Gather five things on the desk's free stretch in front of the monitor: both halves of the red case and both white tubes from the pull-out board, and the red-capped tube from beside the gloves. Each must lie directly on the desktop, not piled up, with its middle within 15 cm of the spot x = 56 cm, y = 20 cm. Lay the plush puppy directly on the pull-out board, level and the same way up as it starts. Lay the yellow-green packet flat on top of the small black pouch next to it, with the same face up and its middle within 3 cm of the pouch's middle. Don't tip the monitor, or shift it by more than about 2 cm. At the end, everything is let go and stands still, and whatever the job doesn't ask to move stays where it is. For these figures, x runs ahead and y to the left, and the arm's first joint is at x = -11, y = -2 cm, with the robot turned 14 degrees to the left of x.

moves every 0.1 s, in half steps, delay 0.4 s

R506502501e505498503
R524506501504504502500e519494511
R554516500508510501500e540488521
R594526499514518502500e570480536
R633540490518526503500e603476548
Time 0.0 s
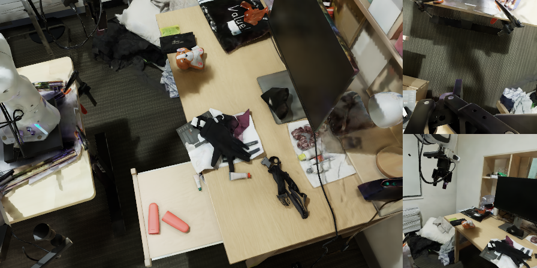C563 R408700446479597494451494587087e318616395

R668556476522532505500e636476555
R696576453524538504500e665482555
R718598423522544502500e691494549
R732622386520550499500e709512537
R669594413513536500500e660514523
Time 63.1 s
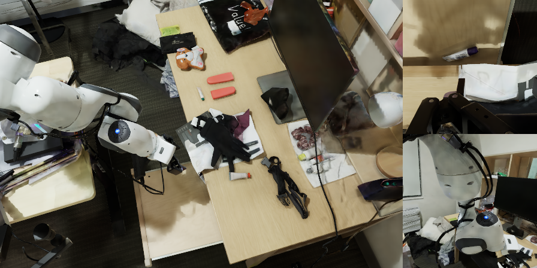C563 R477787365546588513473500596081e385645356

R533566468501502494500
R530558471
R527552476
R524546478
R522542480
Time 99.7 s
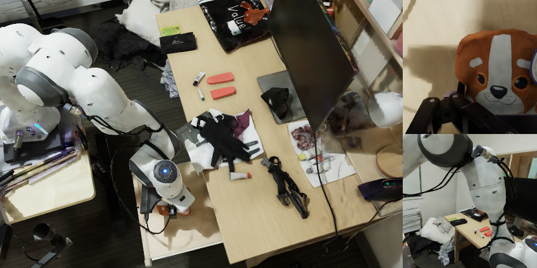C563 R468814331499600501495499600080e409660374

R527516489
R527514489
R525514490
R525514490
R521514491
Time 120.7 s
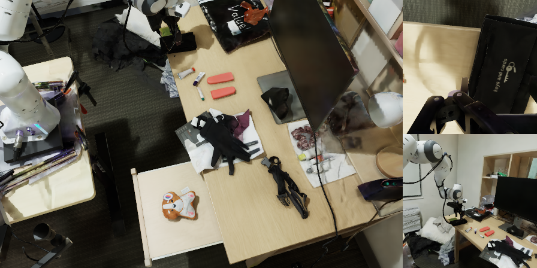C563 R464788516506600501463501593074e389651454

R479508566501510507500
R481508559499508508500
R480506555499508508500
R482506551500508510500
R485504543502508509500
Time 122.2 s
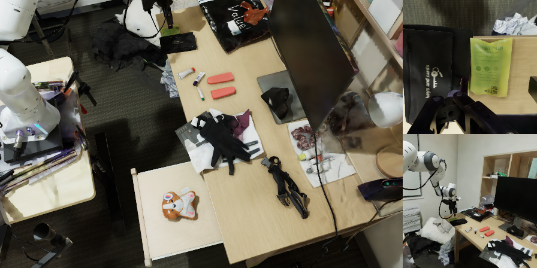C563 R455789541503600500473501596074e385662464

R491502508501502507500
R491500505499502508500
R492500506501502507500
R497500505
hold
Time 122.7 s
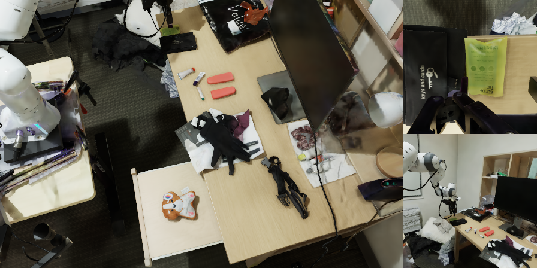C563 R455789543503600501474500597074e385663465

hold
hold
hold
hold
hold
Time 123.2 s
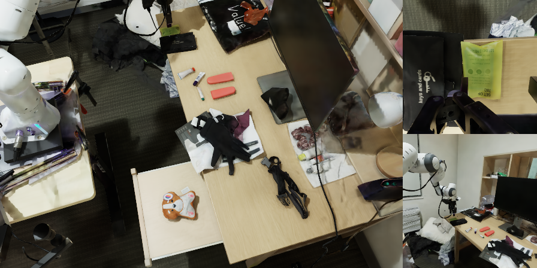C563 R454789544500600501476499597074e386664465

R500520500
R503542503
R504556505
R506564508
R508558509
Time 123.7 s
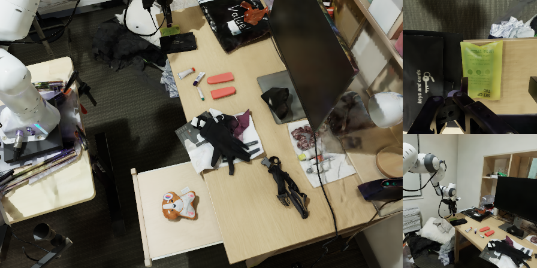C563 R454789544500600501475499597074e386665465

R509548511
R510536512
R510526512
R509516511
R508512509
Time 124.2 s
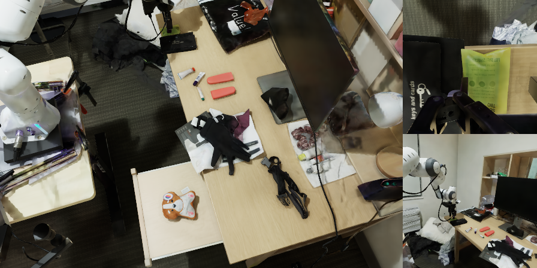C563 R453799543499600499475501597074e387671467

R506510508
R503510507
R503508513
R501508520
R499508524
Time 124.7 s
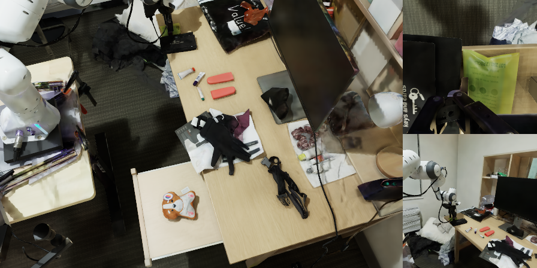C563 R454802543499600499475501597074e388674467

R496510527
R494510525
R493510526
R492510525
R490510526
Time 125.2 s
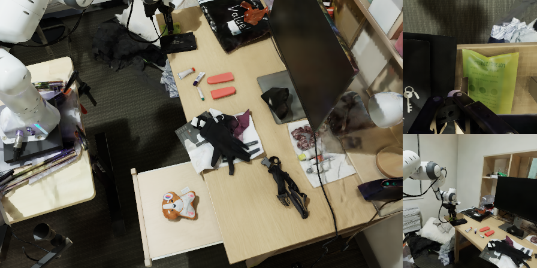C563 R454802545499600500474500597074e388675467

R492508519
R493506513
R497494505
R497482500499506498500
R500480487499506498500
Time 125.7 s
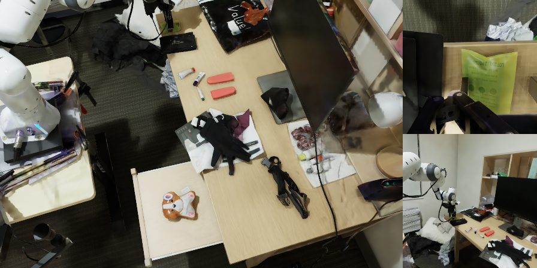C563 R453802549499600501473498596074e387677468

R501478479499506498500
R502478470497506500500
R501486469497506500500
R499494470
R496502473
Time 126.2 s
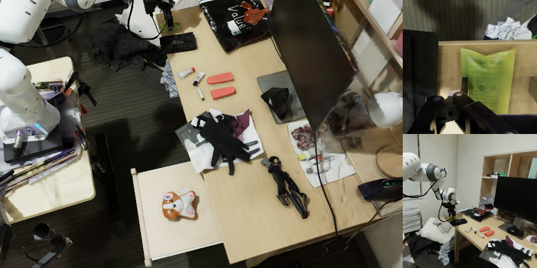C563 R454801550499600502473498596074e387678468

R494500477
R493502482
R496502485
R497500490
R498498491
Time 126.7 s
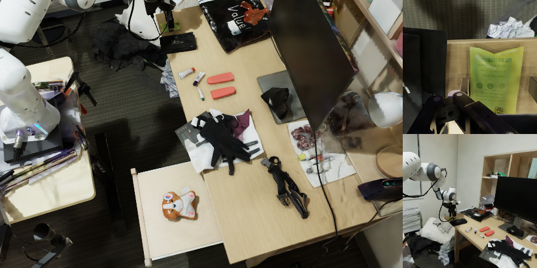C563 R455801548499600501474499597074e388677468

R498498491
R498498491
R498498491
R499496493
R499494493
R498492494
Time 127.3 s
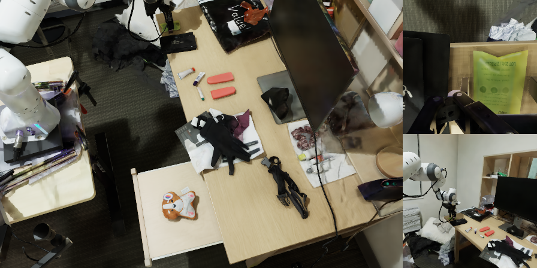C563 R454802547498600500474499597074e388677468

R497492497
R499494498
hold
hold
hold
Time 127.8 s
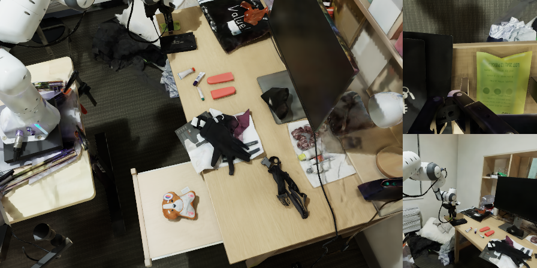C563 R454802546499600501475499597074e388676467

hold
hold
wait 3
R501502502499500498470
R501502502500500500470
R501502502500500500473
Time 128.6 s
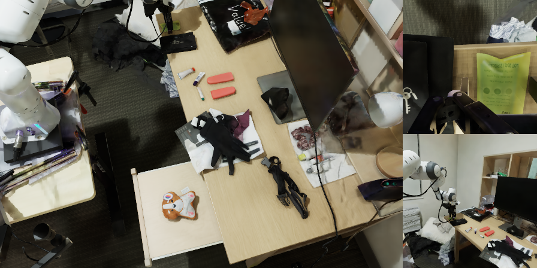C563 R454802546499600501476499597074e387675467

R501502502500500500483
R501502502500500500485
R501504502500500500486
R501504502500500500486
hold
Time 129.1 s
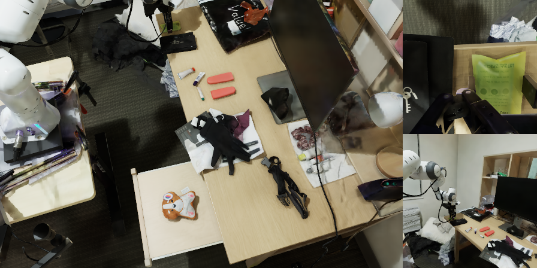C563 R454802546500600501476499597059e387675467

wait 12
R499502498
R499502498
R499502498
R499502498
R499476496
R501448494
R507436471
R513424449500504500490
R519430421
R518442401498506501490
R517452394501506502490
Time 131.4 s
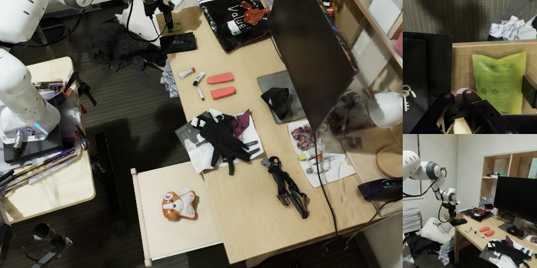C563 R454801546500600501476499597058e388674467

R511460399
R502464419501500502490
R496466434
R495466445503498500490
R494466451
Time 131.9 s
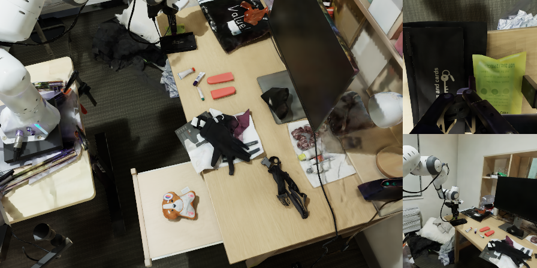C563 R461796535501600500482500598058e389667463

R493468459
R493474462
R492480468504496502490
R492484471
R493486472
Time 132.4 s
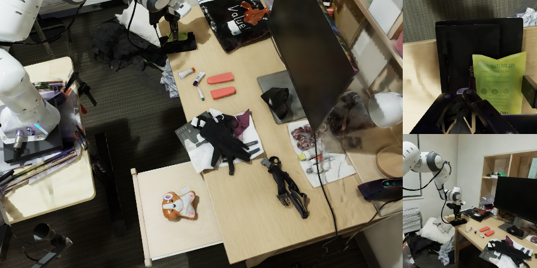C563 R463796525501600499484501599058e390663460

R490492475
R490496478
R488494479
R488494479
R488494479
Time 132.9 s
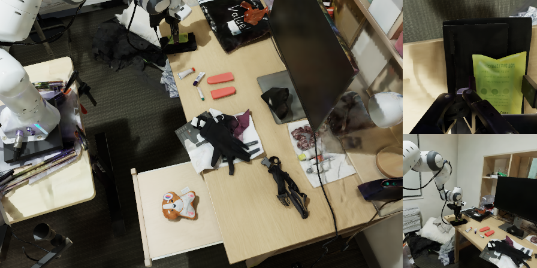C563 R464797522501600499484501599058e391662459

R488492479
R489492480
R488492482
R487492484
R488492492
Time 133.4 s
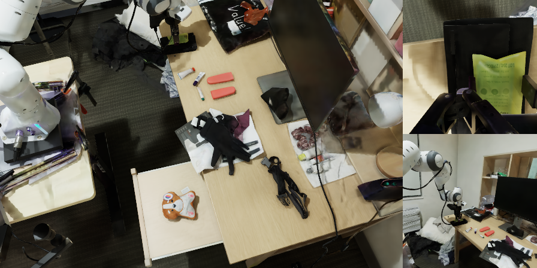C563 R464797522502600500484501599058e391662459

R490494500
R494494505
R498496510
R502496509
R505496509
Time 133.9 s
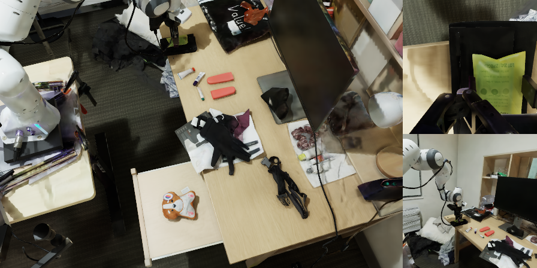C563 R463797519500600500483500598058e391660458

R506496508
R505496506
R507496505
R505496503
R505498503
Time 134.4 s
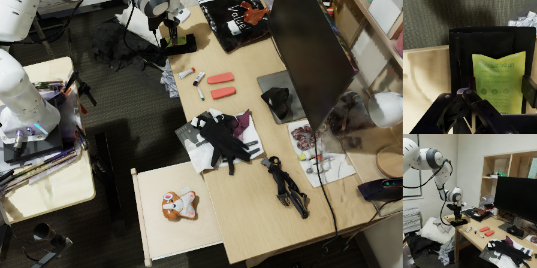C563 R462797519500600500482499598058e391659458

R505498503
hold
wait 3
R499504498
hold
hold
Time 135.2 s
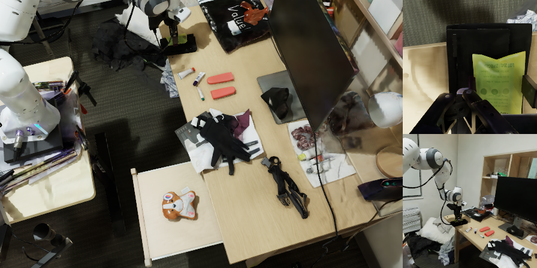C563 R462796520500600501482499598058e391659458

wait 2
R499502498498502501514
R499502498498502501514
R500472500500502500514
R500444500500502500506
R487404493
R470372485
R449366475500502500515
R429372462497502500515
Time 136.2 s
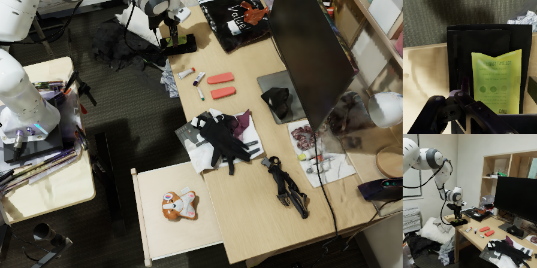C563 R462795520500600501482499598072e390658457

R425398458497502500513
R426420456
R446450461
R464470468
R479484473
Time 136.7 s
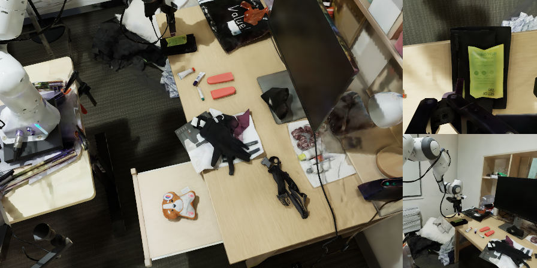C563 R459777520499600502483497598085e385647453

R485490478
R489492483
R492490486
R494490489
R495490494
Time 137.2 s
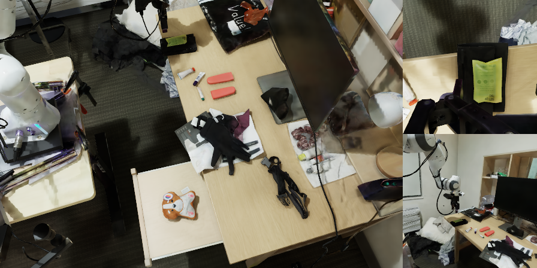C563 R453770517498600502483497598087e380638449

R500494497
hold
R503502500
R504504502
R503504503
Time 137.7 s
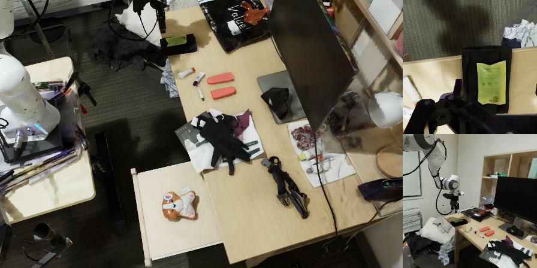C563 R451769515499600501483499599087e379637448

R503502503
R503502503
R503502503
R503502503
R503502503
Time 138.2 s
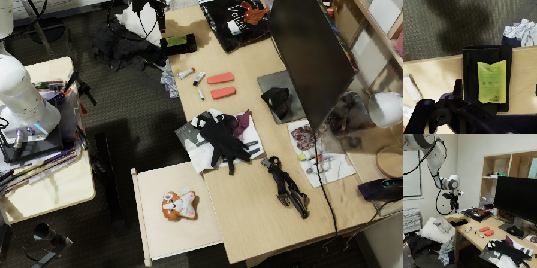C563 R451768515500600501483499599087e378636448

R503502503
R503502503
R503502503
R503502503
R503502503
R503502503
R503502503
R501504502
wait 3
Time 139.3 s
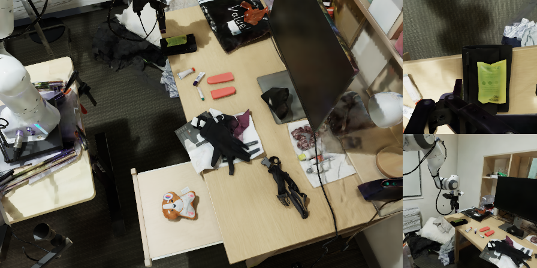C563 R452769515500600501483499599087e379637448

done
